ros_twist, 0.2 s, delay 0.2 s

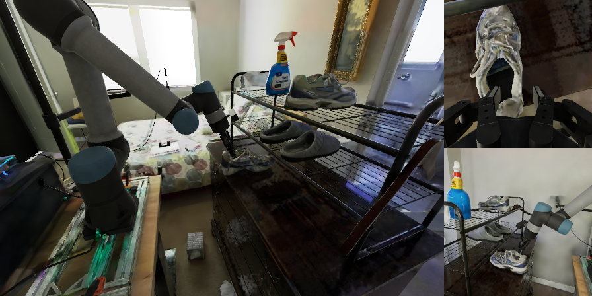R 472 115 124, 37 -7 -93, -18 -98 0, 45. Camera 265 -545 474, 22 87 -44, 97 -25 -3

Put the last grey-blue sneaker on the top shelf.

twist: {linear: {x: 0.008, y: -0.003, z: -0.026}, angular: {x: -0.01, y: -0.01, z: -0.01}}
gripper: {position: 0.045}
